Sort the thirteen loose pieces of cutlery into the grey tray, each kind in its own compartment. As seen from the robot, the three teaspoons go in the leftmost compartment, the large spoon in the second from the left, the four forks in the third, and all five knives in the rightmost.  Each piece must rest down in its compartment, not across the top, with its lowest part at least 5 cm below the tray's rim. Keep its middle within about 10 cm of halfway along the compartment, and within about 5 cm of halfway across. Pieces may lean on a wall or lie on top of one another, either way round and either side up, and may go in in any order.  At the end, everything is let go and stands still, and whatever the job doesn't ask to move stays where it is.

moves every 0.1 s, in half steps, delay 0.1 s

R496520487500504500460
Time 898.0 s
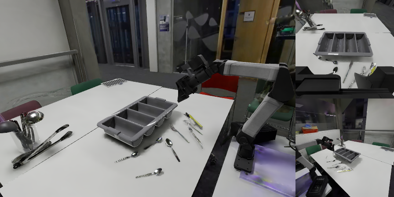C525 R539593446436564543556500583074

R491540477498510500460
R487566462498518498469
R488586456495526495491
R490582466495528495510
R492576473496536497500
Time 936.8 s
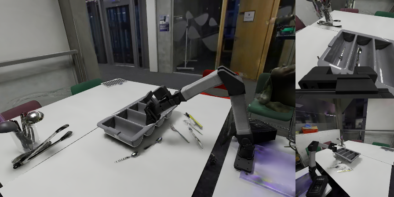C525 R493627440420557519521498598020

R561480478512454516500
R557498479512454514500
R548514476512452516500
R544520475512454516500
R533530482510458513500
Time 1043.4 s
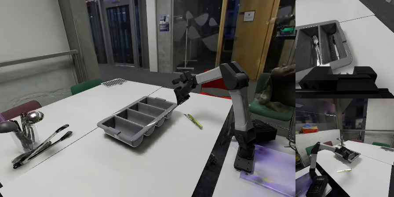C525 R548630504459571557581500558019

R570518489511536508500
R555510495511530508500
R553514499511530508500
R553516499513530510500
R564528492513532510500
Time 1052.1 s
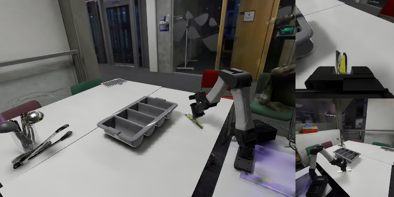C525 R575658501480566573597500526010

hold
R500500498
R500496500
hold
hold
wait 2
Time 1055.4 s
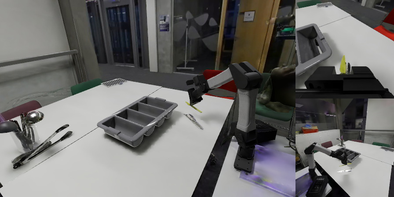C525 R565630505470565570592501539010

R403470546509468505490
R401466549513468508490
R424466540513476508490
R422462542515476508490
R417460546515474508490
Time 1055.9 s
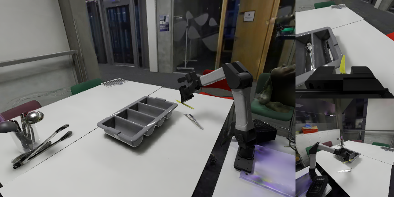C525 R552628509458564564585503553010

R402458554517470510490
R420464542515476510490
R420464540515476510490
R418466540515474508490
R402460552517472510490
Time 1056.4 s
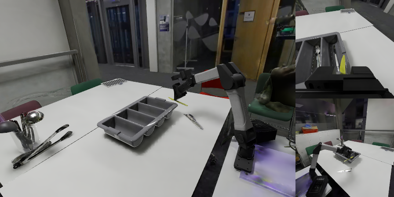C525 R539624515447561559576503565010

R420466540515478508490
R419466536513478508490
R417468535511478508490
R405466546513476508490
R425474534513480508490
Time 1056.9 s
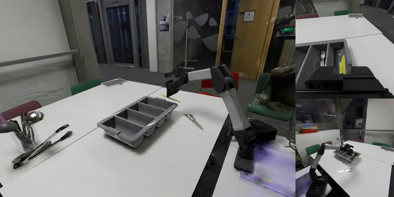C525 R524619522438557554567503574010

R424478528511482508490
R421478530507484505490
R410474541509484507490
R413494535509488505490
R424520522506490503490
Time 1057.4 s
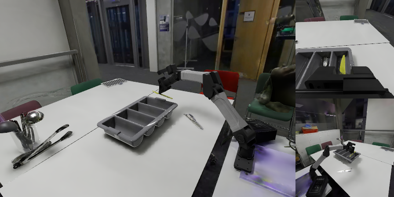C525 R509615529431553550559501580010

R448560513500494498490
R469588508
R487592504497500494490
R488582513501500496490
R480540526514500504490
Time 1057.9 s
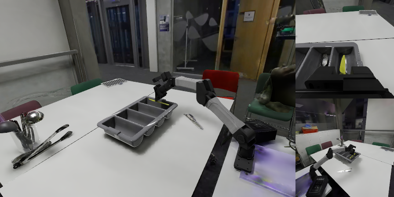C525 R507635526435563542558506581010

R476520531517500506490
R476540529516500504490
R476542527514500504491
R476544527514500504490
R477550523512500504491
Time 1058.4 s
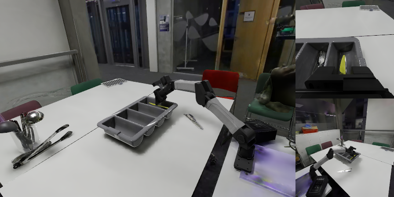C525 R507641527436564543558504581010

R479548521512500504490
R477538521514500504490
R477530523513500506490
R475516525515500506490
R477514525515500508490
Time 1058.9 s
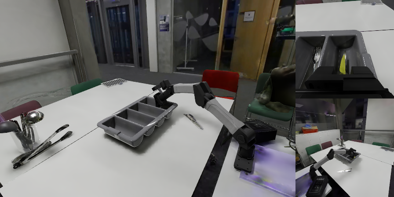C525 R507649527437566542558504581010

R477516523515500508490
R477520523515500506490
R477520523513500506490
R477512523515500508490
R477506523515500508490
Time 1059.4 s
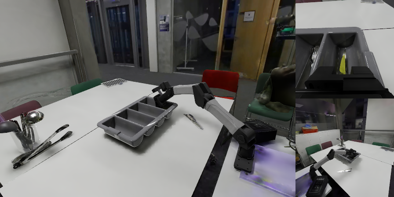C525 R507653527438566541558504581010

R477500523515500508490
R477494523515500508490
R477492525515500508490
R477492523515500508490
R479494521513500508490
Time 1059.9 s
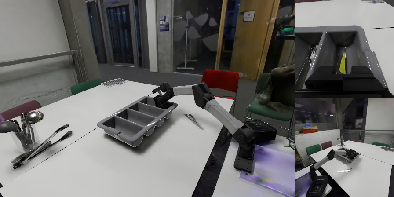C525 R506654527437565542558504581010

R481490520513498506491
R486488516509500505490
R492484513507500505490
R497486510506500503491
R499490506
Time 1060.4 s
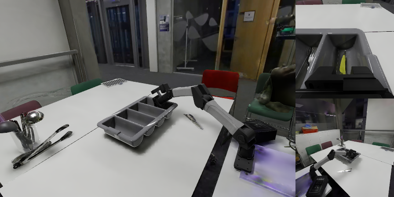C525 R504653529435561545558501582010

R502494502
R502494500
R502496500
R502496500
hold
hold
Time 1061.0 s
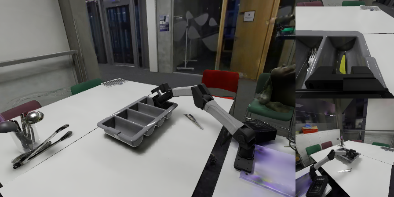C525 R503652530435560546558500582010

R504502497
R504502497
R504502497
R503504496
R504502497
R503502496
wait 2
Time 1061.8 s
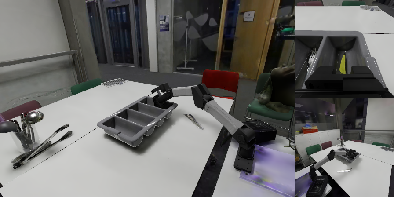C525 R504653530435561546558500582010

hold
R502500498498500500514
R502498500498500500511
R507470495500500502511
R511442493503500504500
R524400485505500505500
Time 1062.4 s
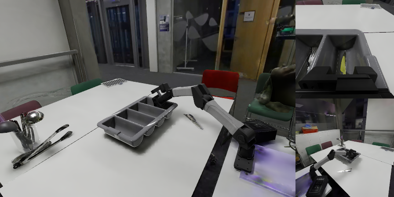C525 R505654528436564544558501582020

R528354484509500507500
R519360496513500510500
R536356489513504510500
R558376473505506507500
R576416458500512502500
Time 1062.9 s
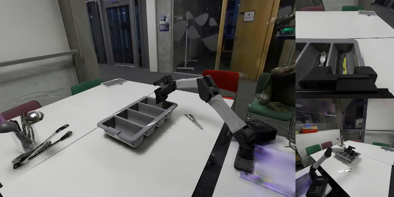C525 R511633523436561546559500581020

R578432460500518502500
R577444464502522502500
R551456482503520504500
R550464486505522507500
R556470485507526507500
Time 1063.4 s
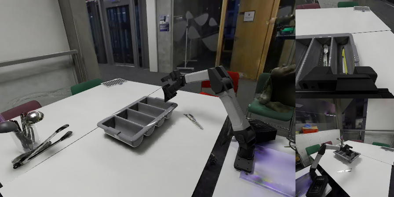C525 R525626514442565550566500575020

R572476471505530507500
R556468485507526507500
R553468493511528509500
R553474493511530509500
R567490479507532507500
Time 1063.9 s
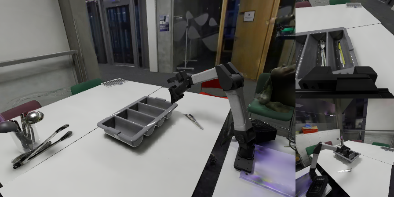C525 R538628505451567556575500566020

R554488489507528507500
R551494493509528507500
R551500493509530509500
R561510482507532507500
R549502492507528507500
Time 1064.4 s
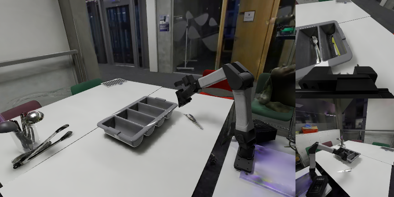C525 R553635496463570561585500552020

R547504496509528507500
R547508496511528509500
R556520485511530509500
R545512494509526507500
R538508499511522508500
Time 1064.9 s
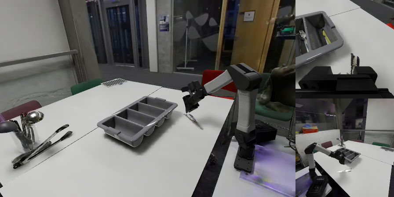C525 R564643490473571565592498540020

R531498506513518510500
R532498504513518510500
R530500504511516509500
R519494509513514508500
R513492510513510508500
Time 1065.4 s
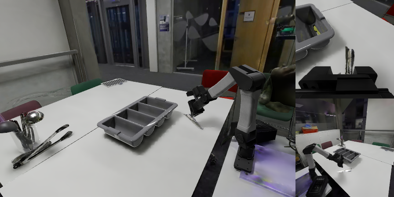C525 R570647487478571567594498533020

R511488511513508508500
R510486513511508509500
R511486511511508509500
R509488511511506508500
R507490509509506507500
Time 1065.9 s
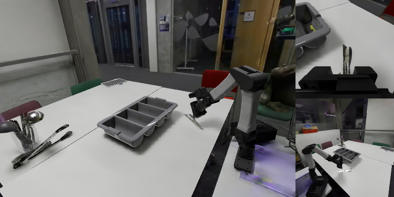C525 R573649486479570569595498531020

R505488509509504507500
R502484512509504507500
R500482514509504507500
R496480516509502507500
R496480516509502507500
